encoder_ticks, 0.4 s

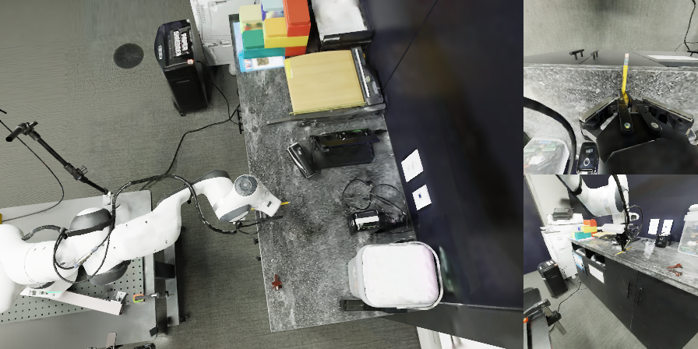R joints -2 65 26 -56 -31 128 20, 811 175 45, 19 1 -98, -8 100 0, 6. Camera 768 -132 1427, 3 30 -95, 100 -10 0
2028,2791,2341,1408,1698,3503,2277,6

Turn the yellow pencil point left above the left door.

2028,2785,2349,1417,1700,3477,2281,0
